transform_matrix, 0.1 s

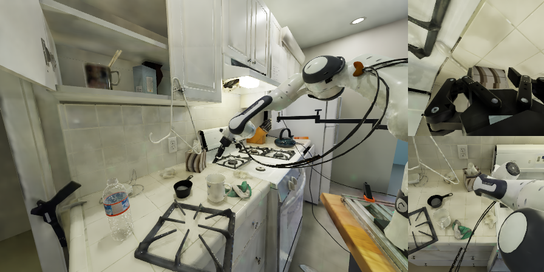R 707 -282 81, 48 15 -87, -30 95 0, 69. Camera 375 531 376, 45 -88 -15, -89 -45 -3
matrix: -0.826 -0.299 0.478 0.707 -0.261 0.954 0.146 -0.282 -0.499 -0.004 -0.866 0.081; gripper: 0.069

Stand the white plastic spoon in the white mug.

matrix: -0.775 -0.388 0.499 0.736 -0.315 0.921 0.229 -0.319 -0.549 0.020 -0.836 0.067; gripper: 0.068
